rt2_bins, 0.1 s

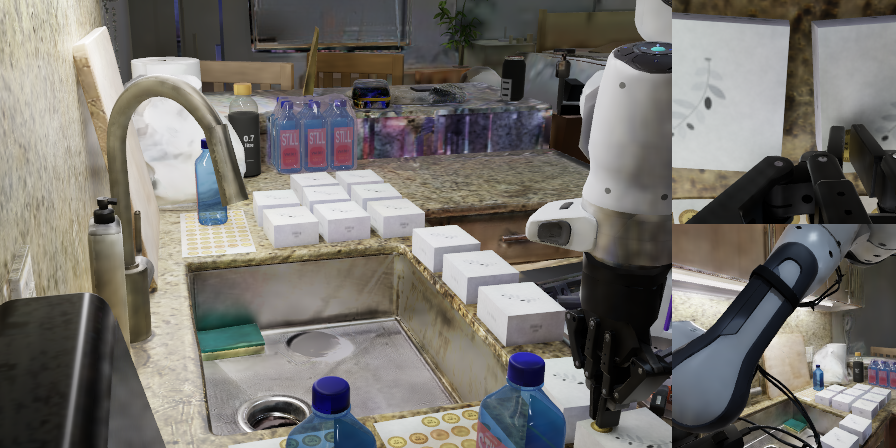R 385 320 60, 0 0 -100, 17 99 0, 5. Camera 875 772 459, -39 -87 -32, -91 41 0

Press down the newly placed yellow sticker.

0 128 128 128 128 128 128 239
